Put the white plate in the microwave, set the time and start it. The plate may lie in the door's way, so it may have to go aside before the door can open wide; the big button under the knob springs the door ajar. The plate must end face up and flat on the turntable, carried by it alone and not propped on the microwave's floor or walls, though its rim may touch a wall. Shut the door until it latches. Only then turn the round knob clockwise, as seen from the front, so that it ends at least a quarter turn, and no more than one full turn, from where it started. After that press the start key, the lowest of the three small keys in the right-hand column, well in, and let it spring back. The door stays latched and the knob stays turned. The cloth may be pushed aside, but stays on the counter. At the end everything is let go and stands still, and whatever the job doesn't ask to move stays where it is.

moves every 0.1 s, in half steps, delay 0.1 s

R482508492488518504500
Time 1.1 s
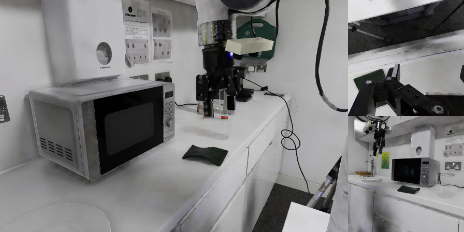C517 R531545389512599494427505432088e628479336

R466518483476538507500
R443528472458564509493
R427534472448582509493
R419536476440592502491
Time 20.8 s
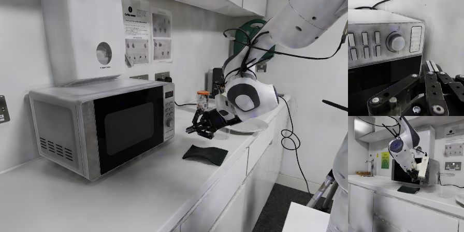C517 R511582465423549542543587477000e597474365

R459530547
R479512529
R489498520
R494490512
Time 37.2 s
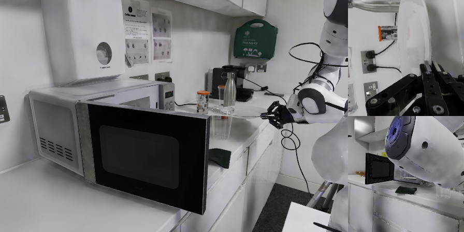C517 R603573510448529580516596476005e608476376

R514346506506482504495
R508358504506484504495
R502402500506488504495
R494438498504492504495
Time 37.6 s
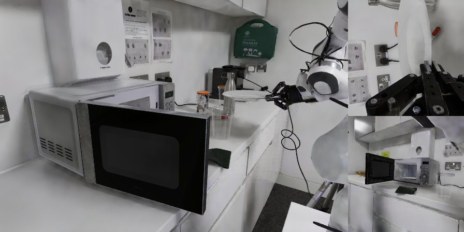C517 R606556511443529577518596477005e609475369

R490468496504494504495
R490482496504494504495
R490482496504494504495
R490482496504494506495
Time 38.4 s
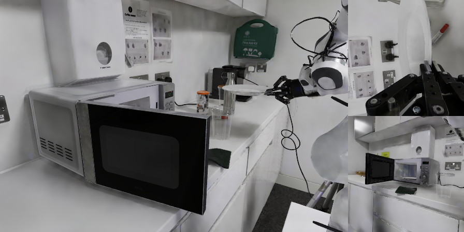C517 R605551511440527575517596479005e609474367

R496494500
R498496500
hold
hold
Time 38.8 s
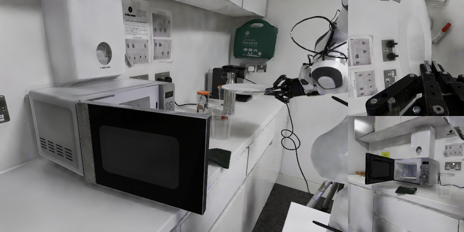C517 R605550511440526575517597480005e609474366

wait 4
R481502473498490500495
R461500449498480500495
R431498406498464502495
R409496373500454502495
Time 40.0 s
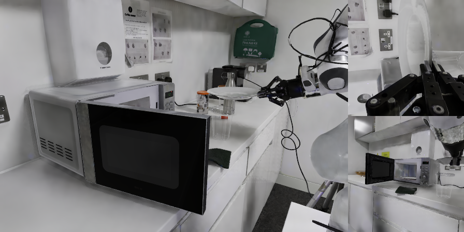C517 R587550489419528551524596486005e609473357

R376498341500446504495
R370500346500446502495
R366506352500450502495
R364510358502450502495
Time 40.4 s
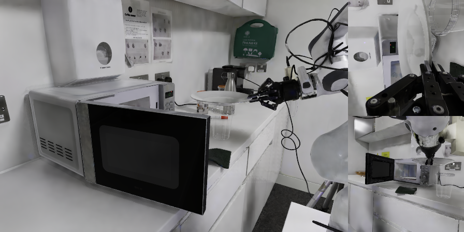C517 R567550465407527523527596493005e609474347

R370528366502456502495
R375544373502460504495
R387568385502468504495
R397582395504472504495
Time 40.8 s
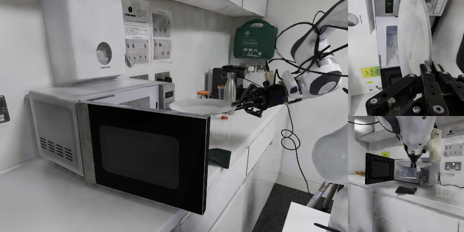C517 R547556446404529501529596498005e608474344

R402590407504478506495
R404594419504482506495
R416588436502486506495
R425582448502488504495
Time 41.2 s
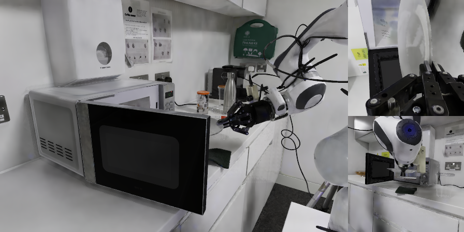C517 R535566433404528490528596502005e607474345

R451556471502494504495
R472534491
R486516504
R492506508
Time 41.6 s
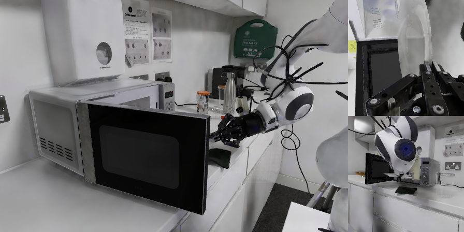C517 R528575427405528485528596504005e605473351

R494502508
R494502508
R494504504
R496504502
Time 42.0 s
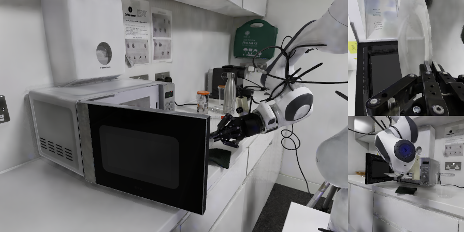C517 R528574427405527487527596504005e605473352

R498504500
hold
hold
hold
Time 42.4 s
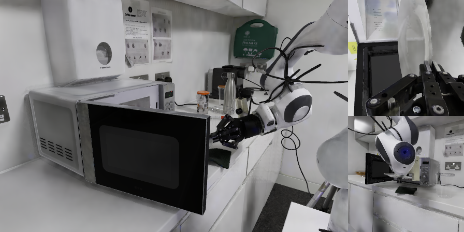C517 R527575427404526487526596504005e605473353

hold
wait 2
R468498495500504500495
R438498492500508500495
R404500485500512500495
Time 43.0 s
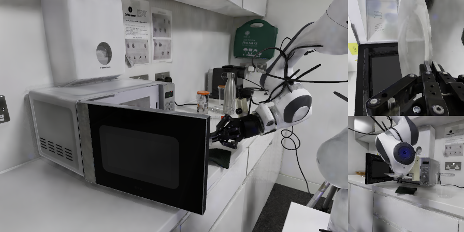C517 R525575429404525489525597503005e605473353

R385502475500512498495
R377504475500514496495
R376502483500516496495
R380502501502518498495
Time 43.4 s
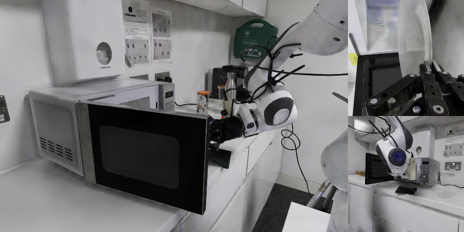C517 R507575426403525497525597500005e603473352

R379498519502518498495
R381500539502520498495
R379506551500520498495
R380510557500518496495
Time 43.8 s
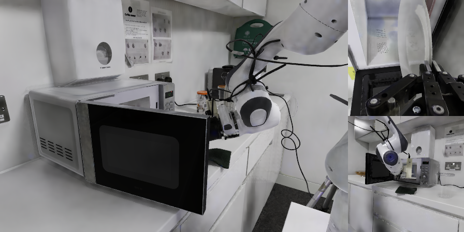C517 R491574428404525508525597498005e598474355

R382512557500516496495
R384512557500516496495
R386510557500516496495
R386508555500516496495
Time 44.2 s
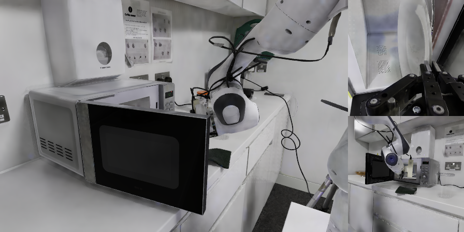C517 R478575434405526516526596495005e592475362

R387506553500516496495
R389508551500514496495
R393508551500514496495
R413518542500508490495
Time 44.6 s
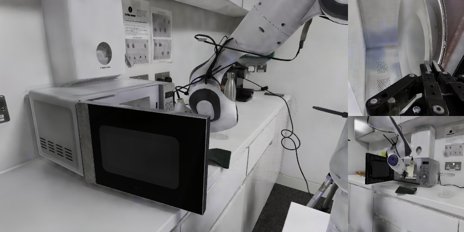C517 R463576441408528526527596492005e584478372

R433528534498504484495
R455522523498502486495
R470512513500500492495
R478500507
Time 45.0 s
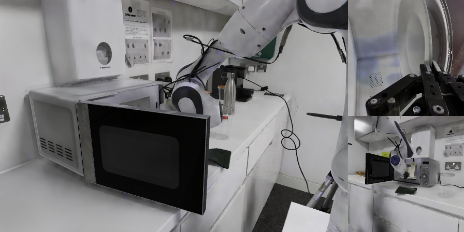C517 R456579445410533528532594489005e579480377

R484498504
R488498502502498498525
R488498500502498498525
R490500500502498498523
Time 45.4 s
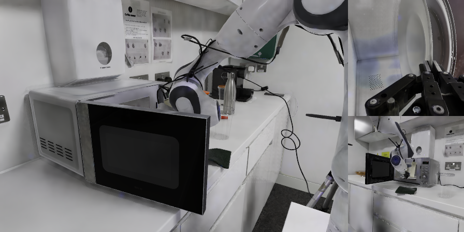C517 R455579445410533528531594490012e578481378

R496508500500498496513
R502514500
R504514502
R504510502
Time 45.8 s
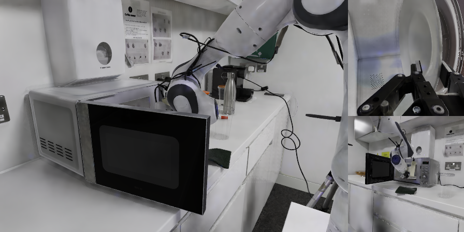C517 R454578445410534528532594490031e577481378

R504506502
hold
hold
hold
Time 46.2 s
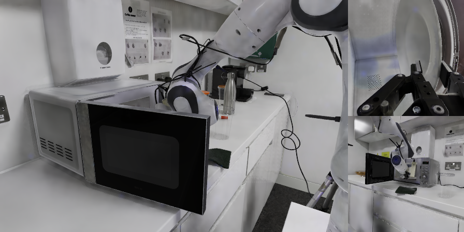C517 R454579445410534528533594490031e577482379

hold
R524488491
R546480483
R575462472508494496500
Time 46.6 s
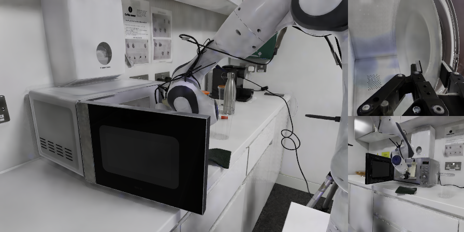C517 R455579446410535527533594491031e578481378

R599442459514488494500
R618410437536472485487
R628386417555456477487
R627376393567444472484
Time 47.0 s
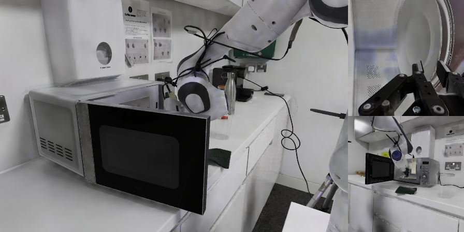C517 R465571442410538522541590511017e586477367

R625374375571438470493
R614382353569432470491
R603390335567428468500e655522318
R593398322565426466495e651542330
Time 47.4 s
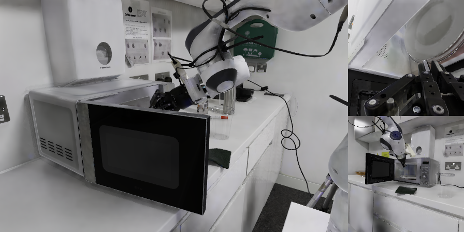C517 R476554430412547510544572554008e600474347

R585402316563424466500
R581404316563424466500
R581406320563424466500
R571416324563424466500
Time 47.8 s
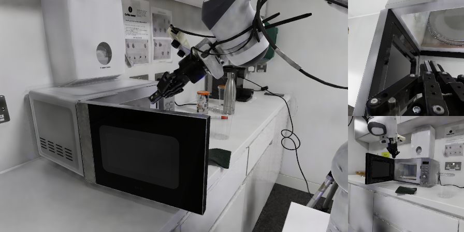C517 R486535403424564495521532592004e618481325

R557424325561424466500
R517450326557424470490
R483474327553424471496
R468528359543432475500
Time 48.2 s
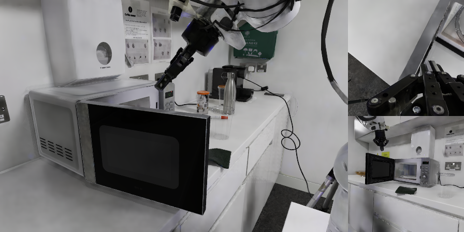C517 R490525381436577494492501600002e627488315

R463572391535440475500
R478600441521454481500
R489610478510468486500
R496582498502480492500
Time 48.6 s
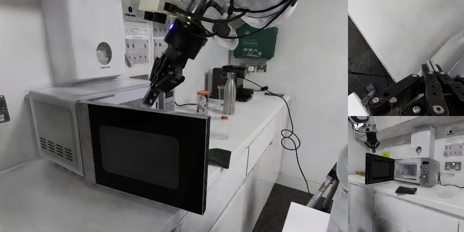C517 R486534364448586495463483591000e627488315

R502556502496488496500
R504530498496492500500
R504514494496496500500
R506510490494496502500
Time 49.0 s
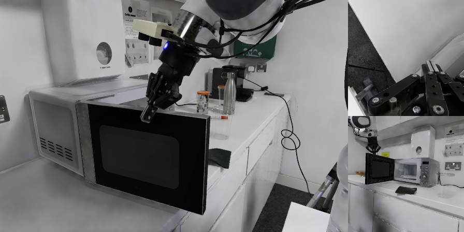C517 R485540366451587494459483590000e625486317

R506510490494496502500
R506510492494498502500
R504508496
R502504498
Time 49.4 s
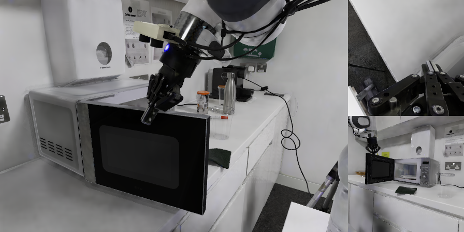C517 R486541365451587493458484589000e626486318

hold
hold
hold
hold
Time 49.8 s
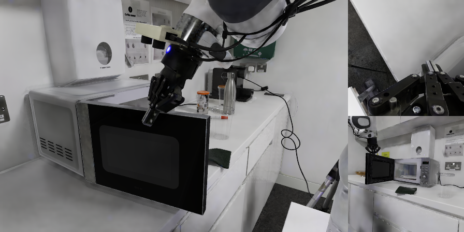C517 R486541364450586491458485589000e626486318

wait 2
R510500516
R521500533
R535500551
R544500561
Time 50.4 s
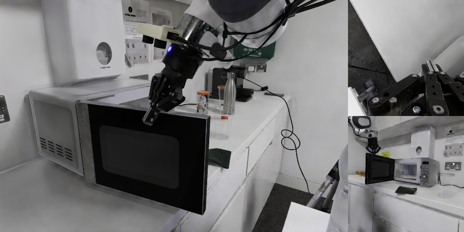C517 R487541366449586491458485589000e626485319

R562500578
R576500590502500500500
R587502612502502500500
R593502629504504500500
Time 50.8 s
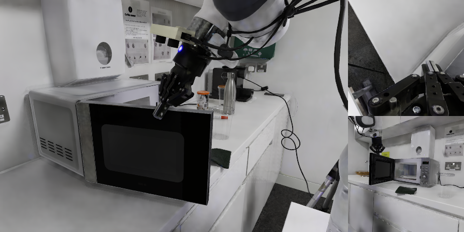C517 R493541379447584489458485590000e627485321

R586502642504508502500
R578502648502510504500
R560504654502514510500
R544506657500516516500
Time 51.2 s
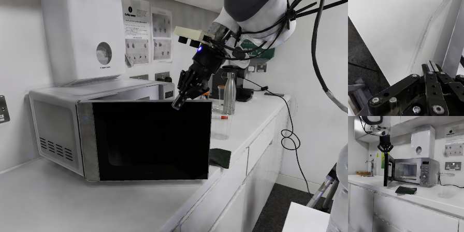C517 R502540398442581492463483591000e628484322

R520510663499520528500
R504514664499522536500
R486522662501524546500
R474530657501524552500
